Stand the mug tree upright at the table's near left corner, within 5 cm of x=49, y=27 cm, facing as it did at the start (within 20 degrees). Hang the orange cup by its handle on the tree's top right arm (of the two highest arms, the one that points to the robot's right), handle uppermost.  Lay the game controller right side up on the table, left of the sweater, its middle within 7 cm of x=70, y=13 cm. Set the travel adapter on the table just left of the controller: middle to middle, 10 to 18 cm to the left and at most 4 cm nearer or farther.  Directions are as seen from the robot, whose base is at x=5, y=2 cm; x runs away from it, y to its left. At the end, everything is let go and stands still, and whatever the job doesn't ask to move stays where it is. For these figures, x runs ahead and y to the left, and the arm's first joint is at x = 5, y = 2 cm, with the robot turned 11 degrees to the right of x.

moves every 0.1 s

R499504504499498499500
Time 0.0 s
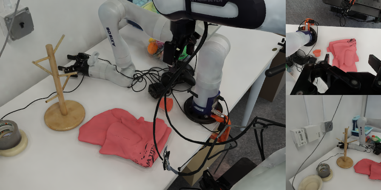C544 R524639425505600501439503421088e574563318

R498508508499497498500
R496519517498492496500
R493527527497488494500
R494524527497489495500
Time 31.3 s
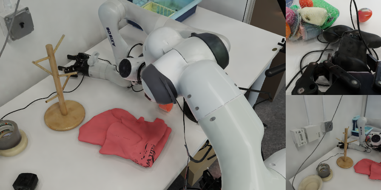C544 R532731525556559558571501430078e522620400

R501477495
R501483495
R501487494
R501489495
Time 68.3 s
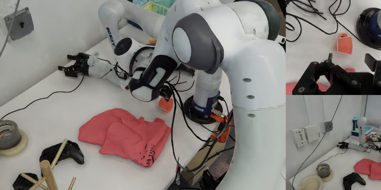C544 R516722478538589525581481444075e537586385

R510513512499497498500
R508512510499497498500
R508511509499497498500
R508511509499497498500
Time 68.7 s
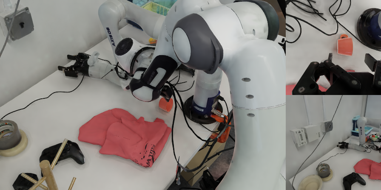C544 R517722479538589525581481445075e537587386

R508511508499497498500
R507510507499497498500
R504507505
R501504503
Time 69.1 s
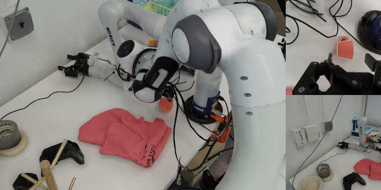C544 R519725480539589525582479447075e537588388

hold
R499498500
R499497499
R499498498
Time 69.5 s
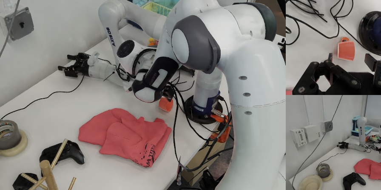C544 R519725481539589525582479447075e537589388

R500498498
R500498498
R500498498
R500498498
R500498498
R500498498
R500498498
R501498498
R501498498
R501499498
R501499498
R501500497
R501500497
R501500498
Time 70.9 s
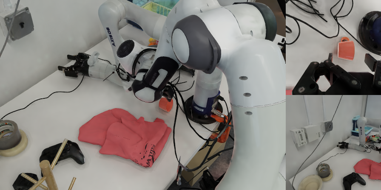C544 R519725481539589525582479447075e537589388

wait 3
R501502501
R502505501
R504511503
R506517505500501500500
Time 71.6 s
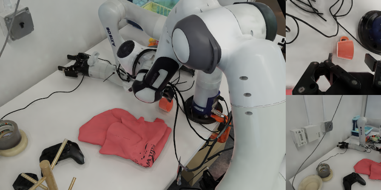C544 R519726480539589525582478447075e537589388

R508522507
R508525509
R506525511
R504523512
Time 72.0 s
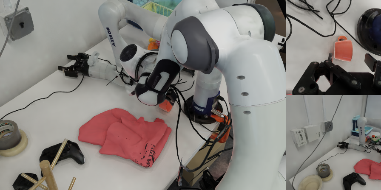C544 R522730479540589524582477448075e537590390

R502520514
R501518515502501501500
R501517515502501501500
R501517515502501501500
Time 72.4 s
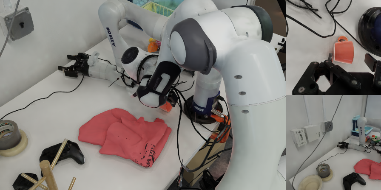C544 R523732480540589523582477447075e537592391

R500516514502501502500
R500516514502501502500
R499513513502501502500
R499512512
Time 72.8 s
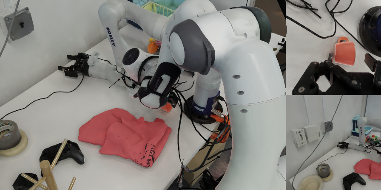C544 R524734481540589523582477447075e537593392

R499510512
R499510512
R499510512
R499510511
R499509509502501501460
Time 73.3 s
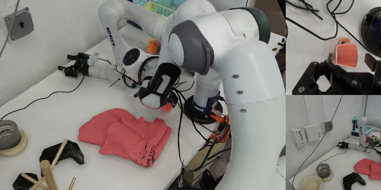C544 R524735482539589524582478447073e536595393

R499507507501501500460
R499504504501500500460
R499501502500500500460
R500498500500500500460
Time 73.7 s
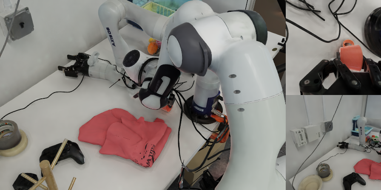C544 R523737484539589525582479446043e536597394

R500497499500500500460
R501498498500500500461
R501498498500500500461
R501498498500500500461
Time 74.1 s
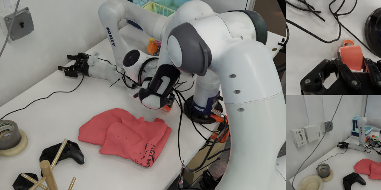C544 R523737484539589525582479446040e536597394

R501498498
R501498498
R501498498
R501498498
R501498498
R501498497
R501498497
R500498498
R500498498
hold
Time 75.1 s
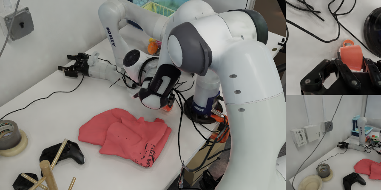C544 R524737484539589525582479446040e536596394

hold
hold
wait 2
R498497500
R497492499
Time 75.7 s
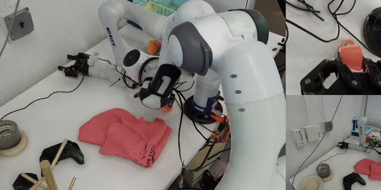C544 R524736483539589525582479446040e536595393

R494481497
R492471494
R488461486
R486454479498502499490
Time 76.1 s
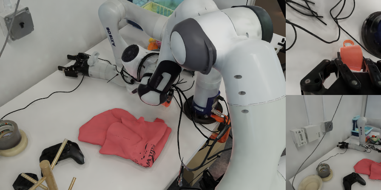C544 R521729484538588527582481446040e537591390

R486454471499507498490
R486456467499511497490
R487464466500517497490
R488470467501522497490
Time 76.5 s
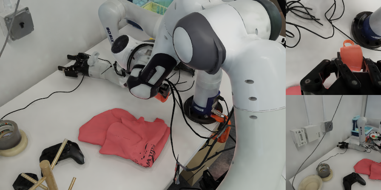C544 R517717478542587526577481439040e537584383

R490476470502525497490
R490478472503526496490
R490479475503527496490
R488479477503527495490
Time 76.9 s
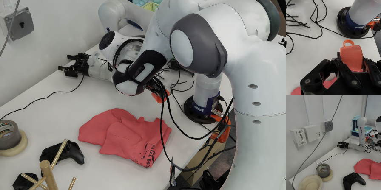C544 R515709469552584517556482419040e534581378

R486480478503527495490
R485482477502527495490
R484485475502527495490
R484489474501528494490
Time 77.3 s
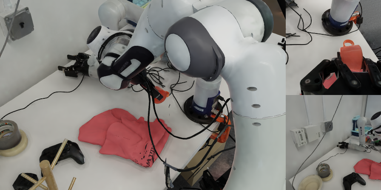C544 R513702461559580507532484407040e531581376

R483492472500528493490
R482495472500528493490
R480497472499527492490
R480498472498527492490
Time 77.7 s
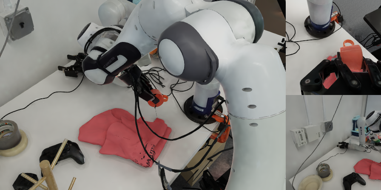C544 R510698452565576492505486401040e527583377

R479497471497527491490
R478497471497527491490
R478497471497527491490
R477496470497527491490
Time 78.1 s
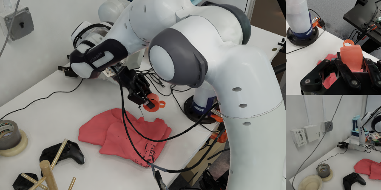C544 R508696445568570477481487403040e524587379

R477496469495527491490
R476495469494527490490
R475495468493527490490
R474495468492526490490
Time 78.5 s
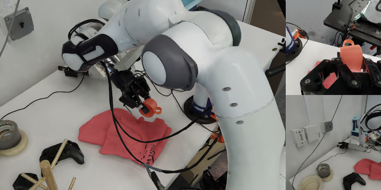C544 R504692434565562456451489414040e520593382

R474494468491525490490
R474494468490525490490
R474493467490525490490
R474493467489525491490
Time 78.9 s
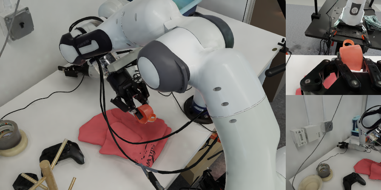C544 R500689424558551436430491429040e519598385

R474492467488524491490
R474491467486524492490
R474490467484524493490
R475489467483524493490
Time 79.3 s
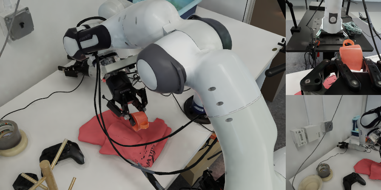C544 R495686414545539419414493449040e519601388

R476488467483524493490
R476487467483524494490
R477486466482523494490
R478485464481523495490
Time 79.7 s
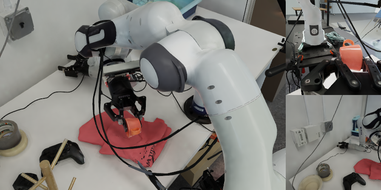C544 R489684405526524407404495472040e521603391

R477485465480522496490
R475484466479522497490
R471483469479522499490
R468482473479522500490
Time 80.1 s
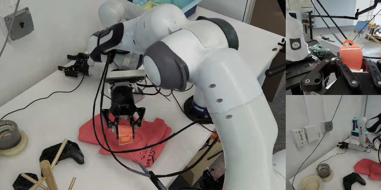C544 R483682396506506400400497493040e523603392

R465482476478522501490
R463481479478522502490
R462482480477522503490
R462483482477521504490
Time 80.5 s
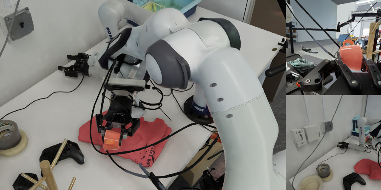C544 R475679390488489401401498512040e524603392

R463484484478520505490
R466486487480518506490
R470488491483516505490
R478491497488512504490
